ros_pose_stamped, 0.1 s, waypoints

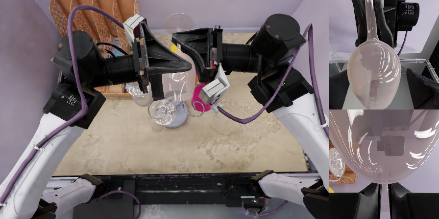R 345 3 461, 11 99 -1, 2 1 100, 9. L 252 -2 468, 14 -99 -1, 2 0 100, 88. Camera 74 32 801, 31 1 -95, -2 -100 -1
right_pose: {position: {x: 0.3446, y: 0.0026, z: 0.4610}, orientation: {x: 0.046, y: 0.709, z: 0.703, w: 0.031}}
right_gripper: {position: 0.0088}
left_pose: {position: {x: 0.2519, y: -0.0021, z: 0.4678}, orientation: {x: 0.707, y: 0.057, z: 0.044, w: 0.703}}
left_gripper: {position: 0.0884}

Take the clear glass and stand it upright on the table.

right_pose: {position: {x: 0.3458, y: -0.0508, z: 0.4603}, orientation: {x: 0.046, y: 0.707, z: 0.705, w: 0.037}}
right_gripper: {position: 0.0008}
left_pose: {position: {x: 0.2369, y: 0.0486, z: 0.4669}, orientation: {x: 0.699, y: 0.088, z: 0.111, w: 0.701}}
left_gripper: {position: 0.0886}
